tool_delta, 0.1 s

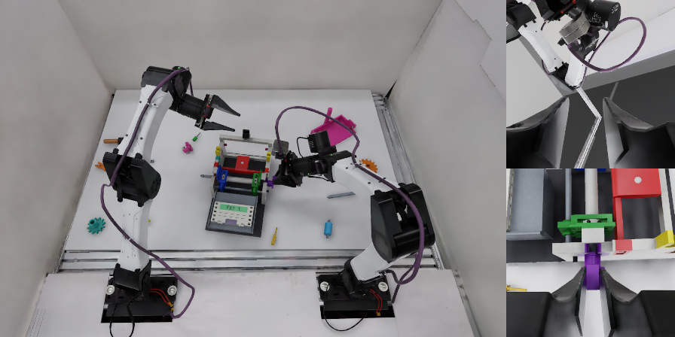R 71 833 477, -85 52 12, 15 1 99, 12. L -55 625 531, 91 37 -17, 35 -50 79, 39. Camera 946, 0 85 53, 100 0 0

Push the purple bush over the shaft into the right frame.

R510502514501502498488
